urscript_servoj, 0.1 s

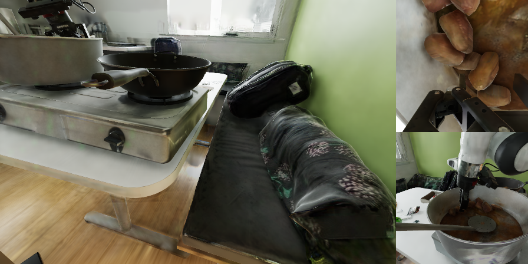R joints 18 20 18 -113 -32 146 6, 565 364 213, 32 -2 -95, -74 61 -26, 64. Camera 259 -478 287, 71 50 -50, 60 -80 5
servoj([0.3187, 0.3514, 0.3082, -1.9798, -0.5521, 2.5457, 0.0991])
rq_move(70)

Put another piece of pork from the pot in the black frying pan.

servoj([0.3303, 0.4050, 0.2864, -1.9558, -0.5922, 2.6063, 0.1342])
rq_move(71)
